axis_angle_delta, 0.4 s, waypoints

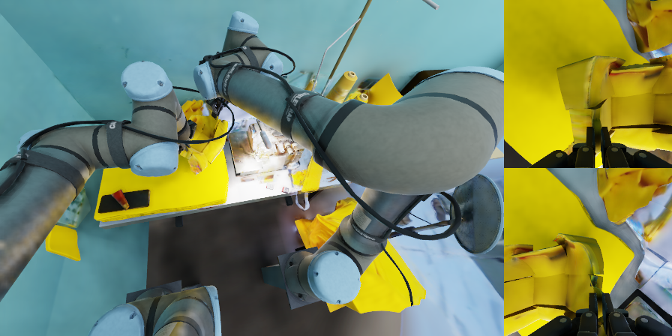R 605 -25 222, -2 32 -95, 66 -71 -25, 9. L 464 93 224, 27 -2 -96, 70 -69 21, 9. Camera 69 4 740, 46 -19 -86, -22 -97 10

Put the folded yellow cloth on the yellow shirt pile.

right position: -5.0 3.1 -2.8; rotation: -0.01 0.01 1.00 15.0; gripper: 0.0
left position: -8.4 -0.2 -2.9; rotation: 0.02 0.02 1.00 15.1; gripper: 0.0
